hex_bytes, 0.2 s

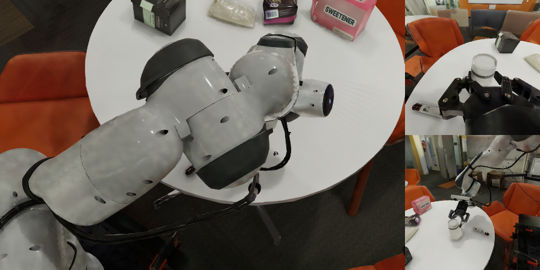R 18 1075 780, -74 49 46, 53 0 85, 69. Camera 1162, 0 86 51, 100 0 0

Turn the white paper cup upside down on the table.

8008007FF7F77F17F237D
